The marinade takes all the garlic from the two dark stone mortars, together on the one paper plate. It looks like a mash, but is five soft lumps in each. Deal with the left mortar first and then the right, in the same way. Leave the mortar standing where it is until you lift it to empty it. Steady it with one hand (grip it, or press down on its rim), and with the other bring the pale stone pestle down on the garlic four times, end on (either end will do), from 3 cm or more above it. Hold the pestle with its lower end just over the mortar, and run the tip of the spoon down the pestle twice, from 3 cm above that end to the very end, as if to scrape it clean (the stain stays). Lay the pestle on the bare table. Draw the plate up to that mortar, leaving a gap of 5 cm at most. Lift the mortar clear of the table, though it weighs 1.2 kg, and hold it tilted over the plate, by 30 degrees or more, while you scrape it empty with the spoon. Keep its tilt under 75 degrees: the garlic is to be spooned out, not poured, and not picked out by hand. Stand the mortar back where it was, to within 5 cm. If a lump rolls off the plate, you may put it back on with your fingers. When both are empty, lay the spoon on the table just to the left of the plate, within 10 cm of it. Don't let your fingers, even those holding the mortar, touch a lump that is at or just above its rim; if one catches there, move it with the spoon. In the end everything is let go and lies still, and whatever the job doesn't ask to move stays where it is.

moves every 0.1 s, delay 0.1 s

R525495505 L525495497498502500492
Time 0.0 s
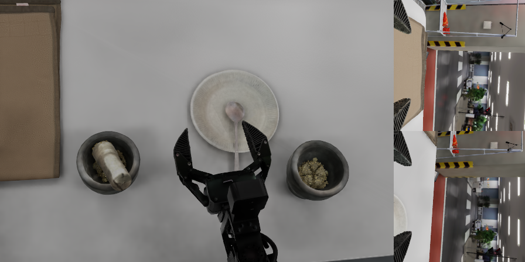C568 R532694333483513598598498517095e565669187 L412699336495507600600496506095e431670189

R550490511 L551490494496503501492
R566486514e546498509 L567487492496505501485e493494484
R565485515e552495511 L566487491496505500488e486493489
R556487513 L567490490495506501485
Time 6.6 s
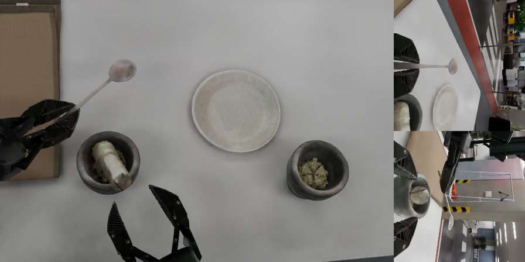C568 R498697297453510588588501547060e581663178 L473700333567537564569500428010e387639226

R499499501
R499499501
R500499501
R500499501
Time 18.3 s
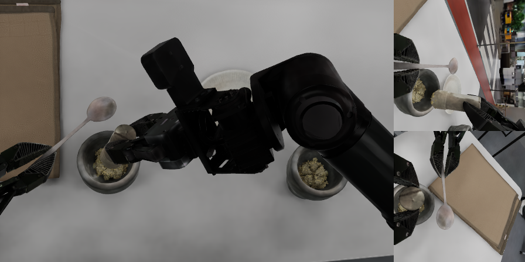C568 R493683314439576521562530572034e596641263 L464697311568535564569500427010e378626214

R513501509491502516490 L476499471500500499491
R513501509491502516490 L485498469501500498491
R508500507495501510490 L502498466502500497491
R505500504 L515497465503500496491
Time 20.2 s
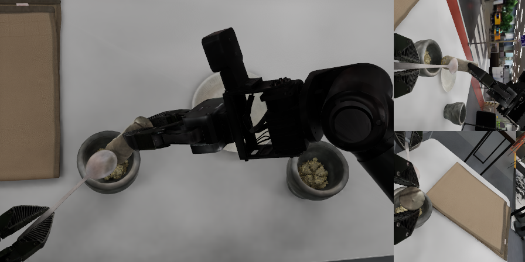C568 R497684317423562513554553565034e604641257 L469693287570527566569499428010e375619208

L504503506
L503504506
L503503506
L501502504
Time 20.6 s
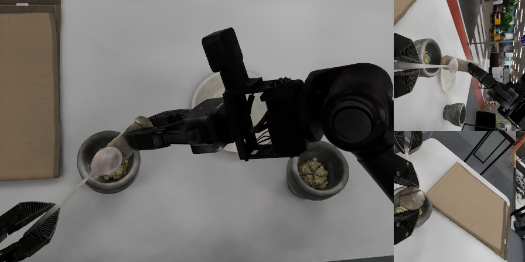C568 R498684317423563513554553565034e604641257 L470694289570527566569499428010e376621208

R498499499 L499501502
R498498499 L499501502
R498499499 L499501502
R499499498 L499501501
R499499498 L498501501
R499500498
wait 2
L496507499
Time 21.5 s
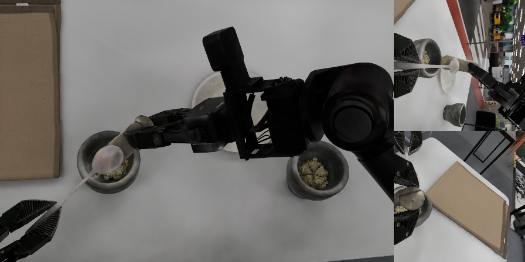C568 R498684318423563514555553565034e604641257 L471694289570527566569499428010e376622208

L492513496
L490518494
L491520492
R501500502 L492520494
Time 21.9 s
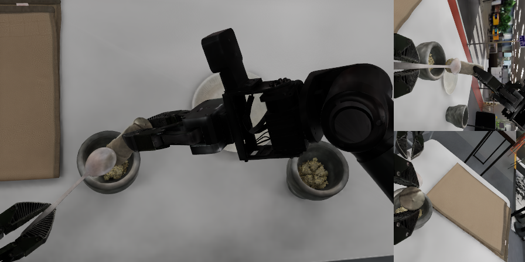C568 R497684316423562512554554565034e604641257 L468698289570525567569500428010e377624208

R502500504 L492521494
R502499504 L496517496
R502500503 L502511499
R501500502 L501510499
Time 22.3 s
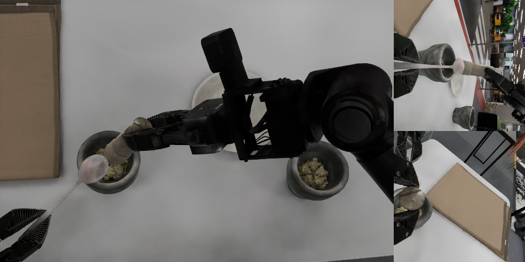C568 R497683317423562513554553565034e604641257 L465705288569527567569500428010e378627207

L498510498
L491499489
L485489480
L498482489
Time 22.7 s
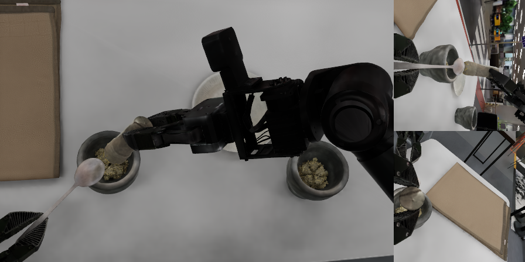C568 R497683317423562513554553565034e604641257 L463706286569527567569500428010e378628207

L515479502
L523474510
L522473511
L516484508
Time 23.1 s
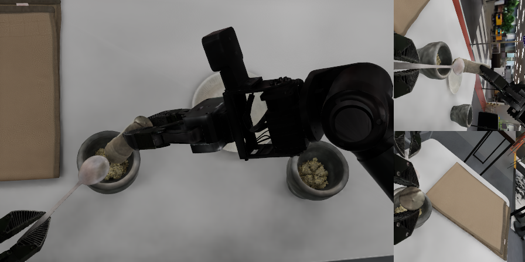C568 R497683317423562513554553565034e604641257 L467699287569528567569500428010e376623207

L509495506
L505502504
L505502504
L503500502
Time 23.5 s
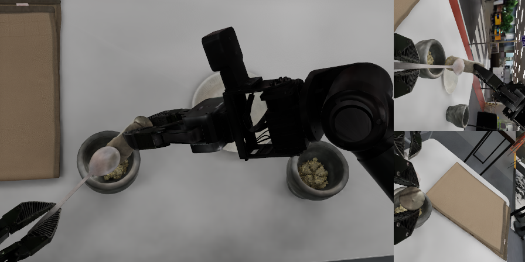C568 R497683317423562513554553565034e604641257 L470698290569527567569500428010e376624208

L502499500
hold
hold
L501501500
L501504500
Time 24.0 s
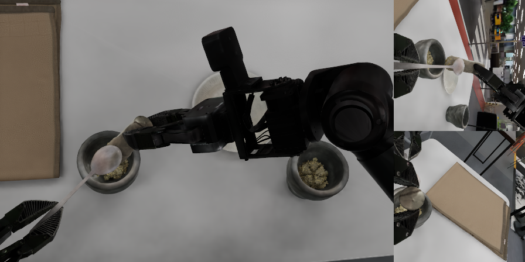C568 R497683317423562513554553565034e604641257 L471698290569527567569500428010e377625208

L501502500
hold
hold
hold
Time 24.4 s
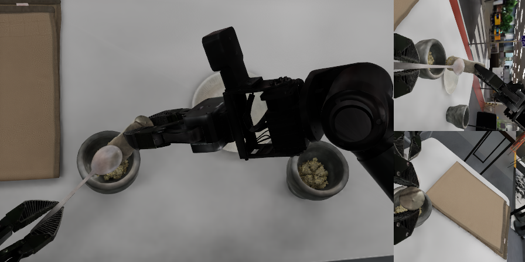C568 R498684318423563513554553565034e604641257 L471699290570527567569500428010e377626208

hold
L497506497
L493512495
L491519494
L490520494
L490522494
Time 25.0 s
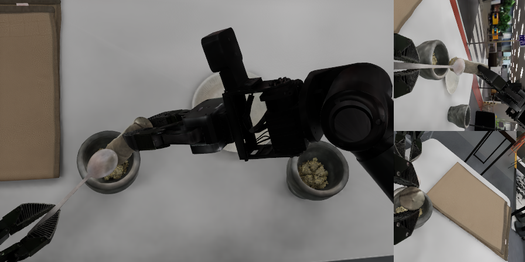C568 R497684317423563513554553565034e604641257 L468702289570525567569500427010e378628207

R501499502 L491522495
L499514499
L500511501
L500510500
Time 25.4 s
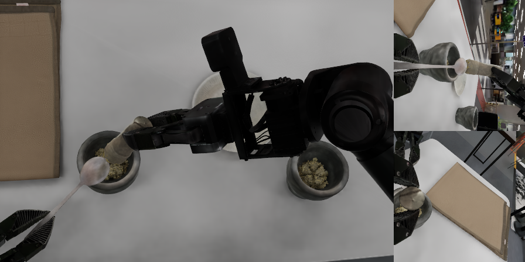C568 R497683317423562513554553565034e604641257 L466710289570527566569500428010e380632207

L497511499
L495504495
L494498493
L494495492
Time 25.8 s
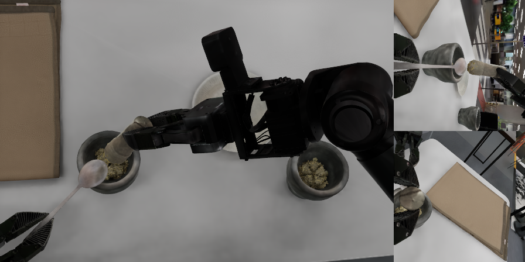C568 R497683317423562513554553565034e604641257 L465712288570527567569500428010e381633207

L496496493
L497496493
L497496493
L496496493
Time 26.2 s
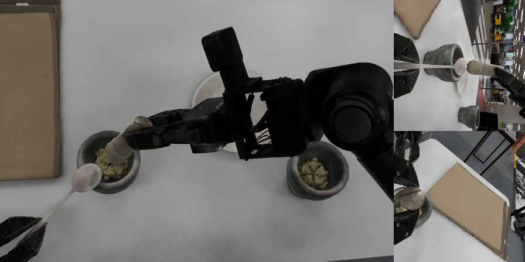C568 R497683317423562513554553565034e604641257 L463710286570527567569500428010e379630206

L497497494
L499498496
L501499498
hold
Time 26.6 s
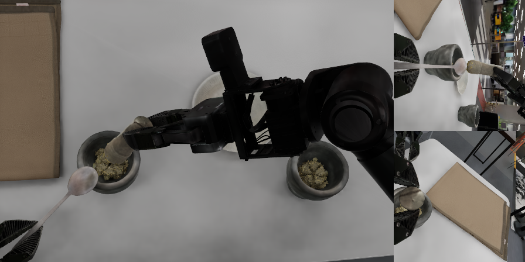C568 R497683317423562513554553565034e606641255 L462709284570527567569500428010e378628206

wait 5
R521502490507504499490 L491490520
R541504480514508497490 L482480540
R552511470516509495490 L476472554
R547510468516508497490 L478472553
R545517467515508497490 L481475546
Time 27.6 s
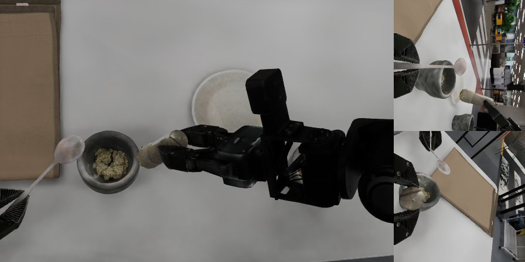C568 R514684313428559535564537567034e621635237 L455702298570527566569498428010e377625209

R544523467514508496490 L483479540
R542532466513507496490 L487485529
R541538468513508496490 L489489522
R541544468512509496490 L494495512
